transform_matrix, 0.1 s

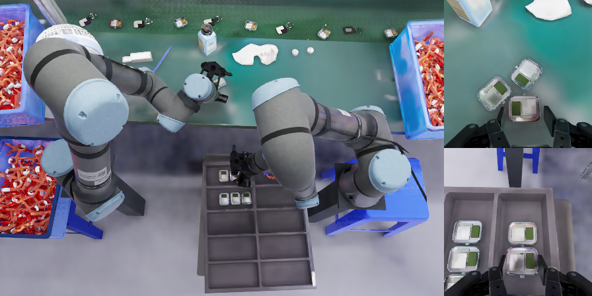R 64 -47 -147, -2 39 -92, 100 7 0, 49. L 326 57 21, 40 -11 -91, -32 -95 -3, 60. Camera -266 11 1134, 32 0 -95, 4 -100 1
right matrix: -0.069 0.997 -0.024 0.064 0.919 0.073 0.389 -0.047 0.389 0.005 -0.921 -0.147; gripper: 0.049
left matrix: 0.860 -0.319 0.398 0.326 -0.301 -0.947 -0.107 0.057 0.411 -0.028 -0.911 0.021; gripper: 0.060

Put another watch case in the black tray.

right matrix: -0.069 0.997 -0.023 0.064 0.919 0.072 0.389 -0.048 0.389 0.005 -0.921 -0.153; gripper: 0.062
left matrix: 0.860 -0.319 0.398 0.328 -0.302 -0.947 -0.106 0.057 0.411 -0.029 -0.911 0.016
